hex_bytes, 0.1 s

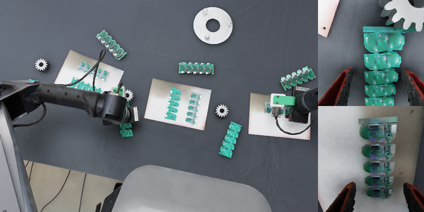R 426 884 127, 0 100 0, 17 0 99, 48. L -117 904 95, 0 100 1, 99 0 10, 54. Camera 919, 0 99 15, 100 0 0

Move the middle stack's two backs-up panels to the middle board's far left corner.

89C7647F080781095E5BA8037F87FA8098027FE659
